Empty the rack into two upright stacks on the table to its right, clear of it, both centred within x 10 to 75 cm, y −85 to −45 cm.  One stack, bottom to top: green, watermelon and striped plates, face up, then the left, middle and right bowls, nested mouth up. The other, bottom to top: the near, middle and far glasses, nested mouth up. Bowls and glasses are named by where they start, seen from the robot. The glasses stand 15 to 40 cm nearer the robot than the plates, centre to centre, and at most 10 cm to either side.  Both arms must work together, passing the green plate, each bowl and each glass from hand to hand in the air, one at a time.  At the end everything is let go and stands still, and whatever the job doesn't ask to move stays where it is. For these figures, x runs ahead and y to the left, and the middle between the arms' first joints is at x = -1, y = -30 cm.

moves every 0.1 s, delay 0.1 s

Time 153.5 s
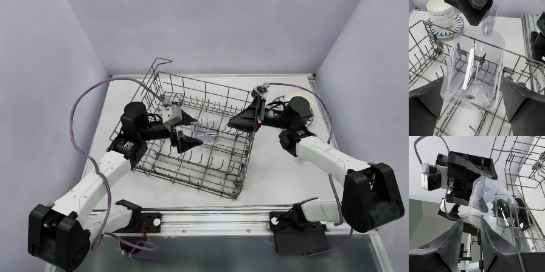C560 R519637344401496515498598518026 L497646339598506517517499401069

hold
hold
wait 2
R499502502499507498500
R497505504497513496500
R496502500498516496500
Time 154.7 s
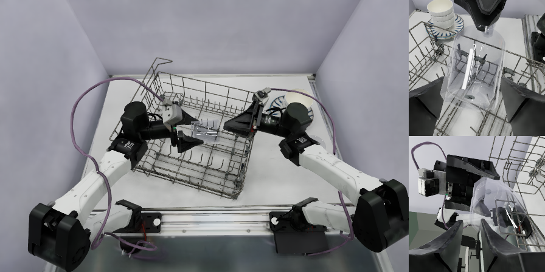C560 R515636340404498526503599517026 L497646340598506517517500401069

R481498506501504499500
R482495506502503500500
R486490506503503500500
R489487506504502501500
R492486506505502501500
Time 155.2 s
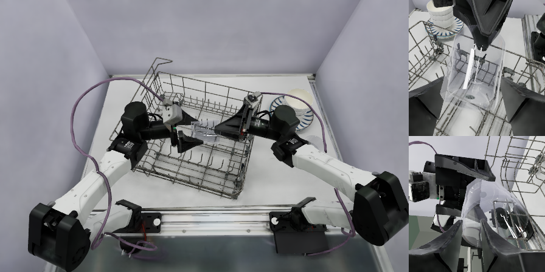C560 R508639339403501526505599513026 L497646340598506517517499401069

R494486505505502501500
R496486505505502501500
R496486505505502501500
R497486506505502501495
R497486506505502501495
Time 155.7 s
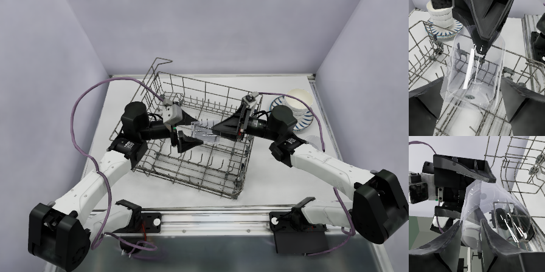C560 R506639339403501526505599513025 L497646340598506516517499401069

R497486505505502501491
R497487505504502501494
R497489504504502501480
R498493503502501501484
R499498502501501500491
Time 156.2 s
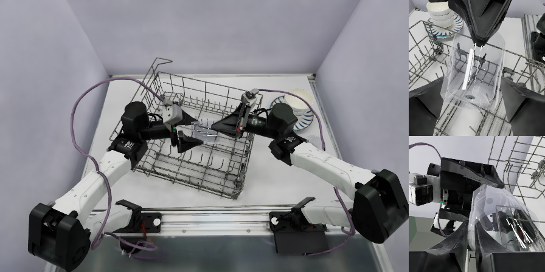C560 R505636340404499527504599517008 L497646340598506516517499401069

R499499502501501500494
R499499502501501500494 L499499499499500500520
R499499501501501500494 L499500499499500500520
L497500498499500500519
R500497499 L496501498
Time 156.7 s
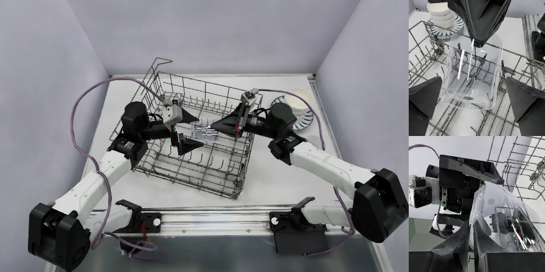C560 R505637341404500528505598517006 L497646340598506517517500401086

R500496496500498501495 L489502497498499500500
R500496494500497501495 L483502497498497501500
R509501494499496499495 L472503497498493501500
R518505494498496497495 L462505499498490501500
R534510505499502490495 L457506510498485501500
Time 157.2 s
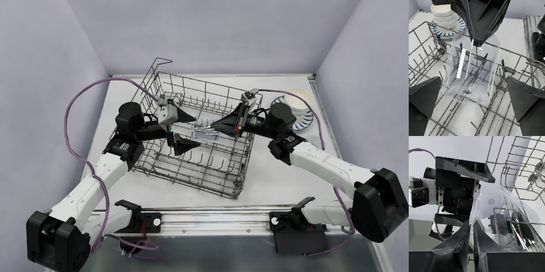C560 R505637341404501528506598517006 L493644339598505520520501402088

R547513515500509483495 L456506521499483501500
R558510520504515475495 L457507539499480501500
R563507520506517469495 L457510551498478501500
R568508513508517462495 L463511549497481501500
R574515508507516458495 L468507543499484500500
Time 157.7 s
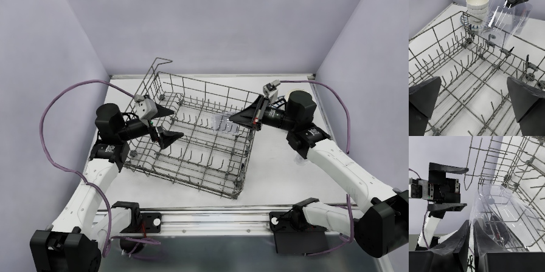C560 R522636349412518544529594520006 L477645349591506541542500409088

R580530504503514451495 L478499529501489500500
R586541503500512446495 L486489517505493500500
R589551496494506442495 L492486510506496501500
R592556490489501439495 L493488508505497501500
R594554476482494439495 L493489508504497501500
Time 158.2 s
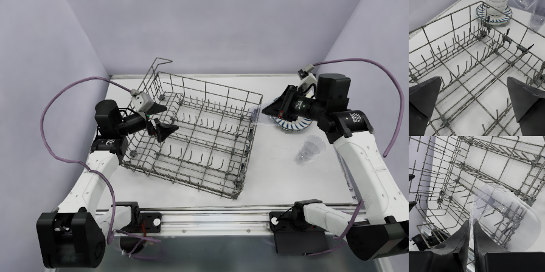C560 R550639356444554563578560518006 L472649357587508549549496413088

R595546464477489441495 L494491507504497501500
R590531455475484447495 L494493506503497501500
R585520452474482452495 L496497505502498501500
R570518459477484464495 L497499503
R557519468481487474495 L499500502
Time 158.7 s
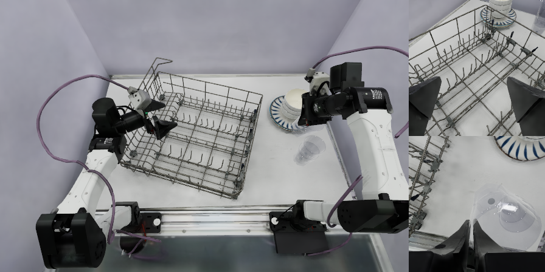C560 R582649350487587547598504521006 L471646358586507551551498414088

R538523476486493487495
R523524484491499495495
R510522487493500500495
R503519489494501502495
R501511492496501502495
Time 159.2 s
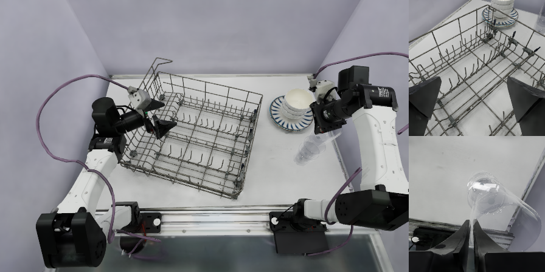C560 R594654345498593536596491528006 L470646359585507552552499415088

R501508493497501502495
R500508492497501502495
R500508492497501502495
R500508493497501502495
R499505494
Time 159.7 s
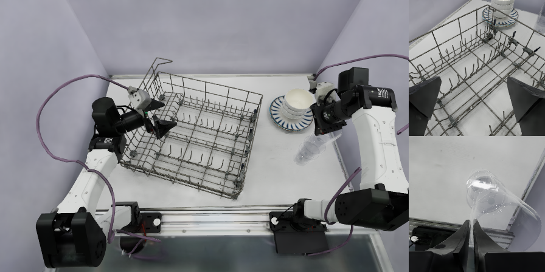C560 R595656344499594534596492527006 L470646359585507552552499415088

R499501496
R498500497
R498499498
R498500498
hold
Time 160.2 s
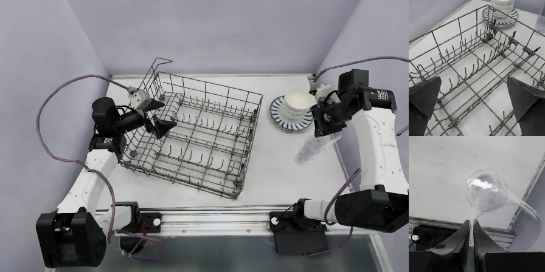C560 R595656343498594534596492527006 L470646359585507552552499415088

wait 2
R500502501
R499503502500500500495
R499504503
R499505505
R500506506
R500507507
R501509507
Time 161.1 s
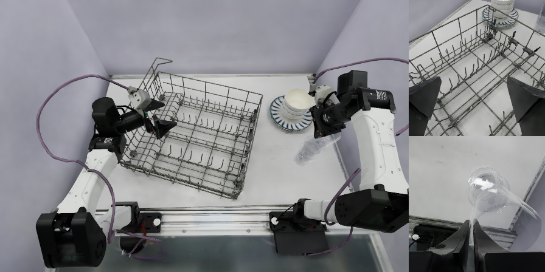C560 R594658343498595533596493527006 L470646359585507552552499415088

R501508507
R501507507
R501506507503499499495
R501506508504499499495
R501506508504500499495
